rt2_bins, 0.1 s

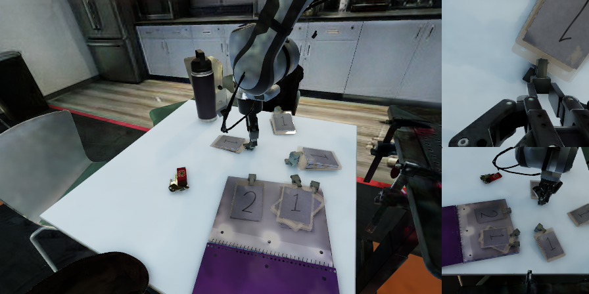R 579 -28 31, -8 1 -100, 42 -91 -4, 20. Camera 403 541 467, 37 -70 -61, -91 -42 -7

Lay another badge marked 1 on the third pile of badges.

0 128 128 128 128 128 128 244
